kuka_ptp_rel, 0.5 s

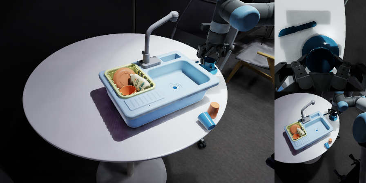R joints -211 -46 75 -120 -90 0, 700 -268 48, 0 0 -100, -52 -85 0, 53. Camera 314 459 507, 60 -46 -65, -61 -79 1

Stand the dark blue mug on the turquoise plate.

PTP_REL {A1 -0.04, A2 0.31, A3 -0.01, A4 -0.03, A5 0.21, A6 0.47}
GRIP(75.8)
